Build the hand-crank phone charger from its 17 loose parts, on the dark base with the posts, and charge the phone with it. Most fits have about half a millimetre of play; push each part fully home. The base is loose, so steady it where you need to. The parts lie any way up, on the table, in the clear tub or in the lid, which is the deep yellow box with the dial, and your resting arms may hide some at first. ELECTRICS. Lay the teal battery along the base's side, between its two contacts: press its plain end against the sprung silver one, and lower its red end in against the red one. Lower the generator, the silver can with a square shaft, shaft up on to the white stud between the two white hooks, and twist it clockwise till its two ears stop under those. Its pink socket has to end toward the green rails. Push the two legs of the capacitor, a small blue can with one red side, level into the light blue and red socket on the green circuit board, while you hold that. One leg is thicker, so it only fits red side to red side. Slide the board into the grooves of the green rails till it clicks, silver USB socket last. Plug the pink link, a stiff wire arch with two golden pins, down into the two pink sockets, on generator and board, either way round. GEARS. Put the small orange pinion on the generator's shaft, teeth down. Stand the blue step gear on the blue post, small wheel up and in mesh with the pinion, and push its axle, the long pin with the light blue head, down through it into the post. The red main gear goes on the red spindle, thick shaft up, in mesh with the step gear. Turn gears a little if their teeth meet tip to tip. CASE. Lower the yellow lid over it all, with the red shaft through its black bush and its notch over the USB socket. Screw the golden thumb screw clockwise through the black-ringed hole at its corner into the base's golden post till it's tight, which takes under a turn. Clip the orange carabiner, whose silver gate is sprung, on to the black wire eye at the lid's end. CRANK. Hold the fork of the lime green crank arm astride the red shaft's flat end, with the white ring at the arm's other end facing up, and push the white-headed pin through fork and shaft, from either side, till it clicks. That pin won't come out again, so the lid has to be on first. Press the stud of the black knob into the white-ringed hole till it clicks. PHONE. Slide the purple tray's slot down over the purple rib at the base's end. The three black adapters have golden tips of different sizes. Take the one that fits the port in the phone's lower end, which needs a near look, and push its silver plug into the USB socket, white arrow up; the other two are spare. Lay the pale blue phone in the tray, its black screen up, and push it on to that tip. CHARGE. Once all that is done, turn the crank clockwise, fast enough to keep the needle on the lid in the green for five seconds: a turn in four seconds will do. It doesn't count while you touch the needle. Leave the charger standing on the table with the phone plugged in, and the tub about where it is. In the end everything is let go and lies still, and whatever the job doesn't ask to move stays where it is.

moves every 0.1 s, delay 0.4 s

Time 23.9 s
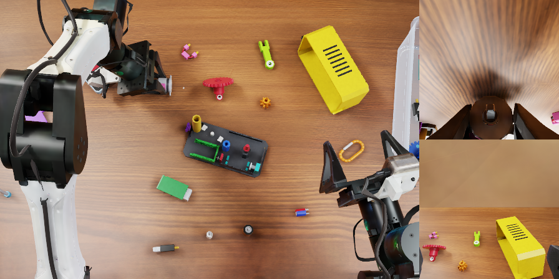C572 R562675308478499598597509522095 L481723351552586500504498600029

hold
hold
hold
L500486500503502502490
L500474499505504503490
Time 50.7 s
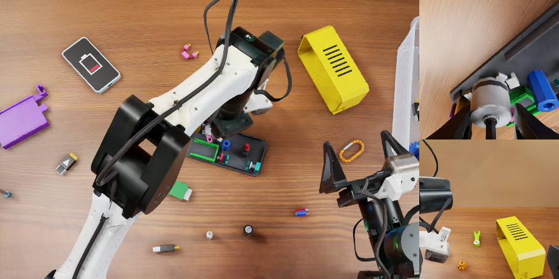C572 R562675308478499598597509522095 L505718326477597490548502412030

L499515498497498501490
L499515498497498501490
L500514498497498501490
L499515498497498501490
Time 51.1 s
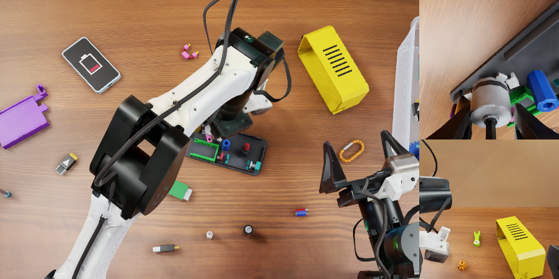C572 R562675308478499598597509522095 L505718326477597491548503412030

L500515498497498501490
L500514498497498501490
L499514498497498501490
L500515498497498501490
L500507499499499500490
L501500500501500500490
L499496499499498500490
L498492499498496500490
L500492500499496499490
L501493501499497499490
L502497503
L502500504
L502501504
L502501504
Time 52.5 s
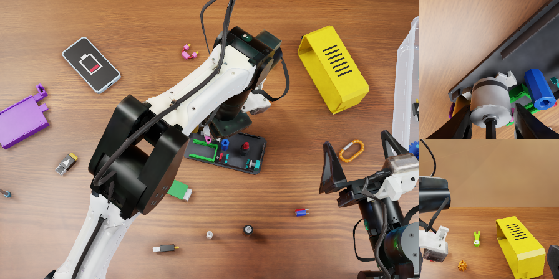C572 R562675308478499598597509522095 L504718325478597489551501414030

L502501504
L501500504
L502500504
L502501504
L502500504
L502500503
L502500502
hold
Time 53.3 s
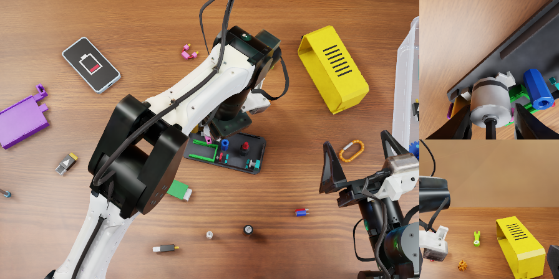C572 R562675308478499598597509522095 L504718325479597488552501415030

hold
hold
hold
L498500498499498501490
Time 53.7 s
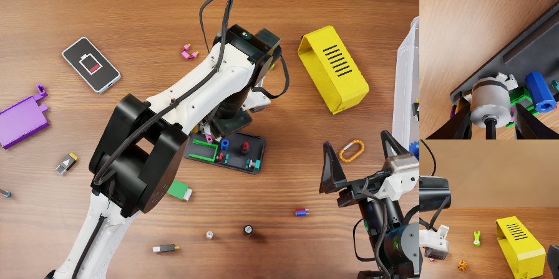C572 R562675308478499598597509522095 L504718326479597488552501415030

L495501496498494502490
L495501495498494502490
L496501496499495502490
L497501497499496501490
L497500497499497501490
L497500497
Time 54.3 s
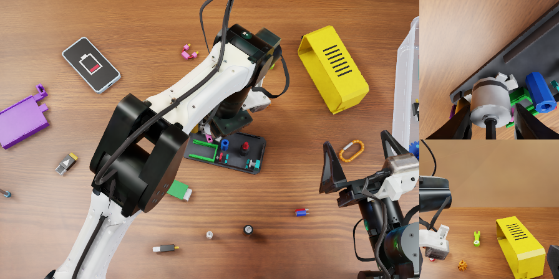C572 R562675308478499598597509522095 L504718326478597487553501415030

L497501497
L497500498
L497500498
L497501498
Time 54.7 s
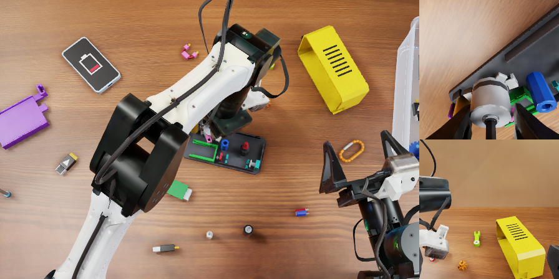C572 R562675308478499598597509522095 L504718326478597487555501417030

L498501498
L498500498
L498501498
L498501498
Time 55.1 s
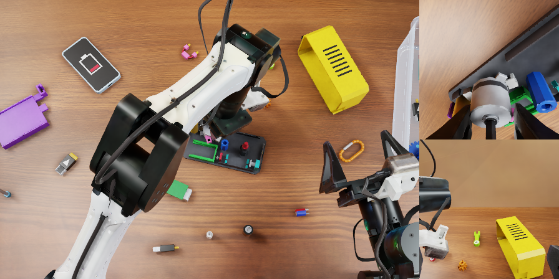C572 R562675308478499598597509522095 L504718326478597487556501417030

L498501498
L498501498
hold
hold
L499500499
L499500500500501499490
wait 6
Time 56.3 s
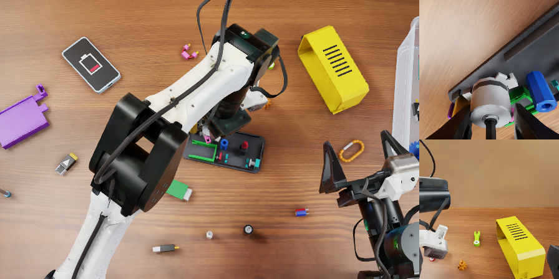C572 R562675308478499598597509522095 L503718325478597486556501417030

L501501500501500498490
L500502500
L499502500501501499490
L500502499
L500502499
L500502499
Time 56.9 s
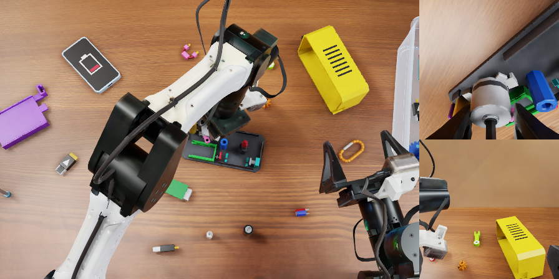C572 R562675308478499598597509522095 L503718326478597487556501417030

L500502499
L500502499
L500502499
L501502499
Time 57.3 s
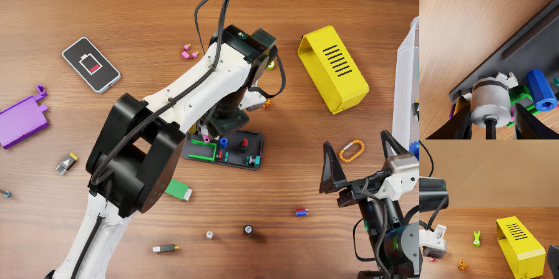C572 R562675308478499598597509522095 L503718326479597488556502417030

L500502499
L501505499
L502508499
L502509499
L501511498498500500490
L500513497
L501514497
L500514497
L500514496
L500514496
L500514496497500501490
L500514496497500501490
L501514497497500501490
L501514497
L501514498
L501507499499500500490
L501500500501500500490
L500496500500497499490
L498491500499493499490
L499492500499493499490
L502493502500495498490
L507497505502498497490
L507500505503499497490
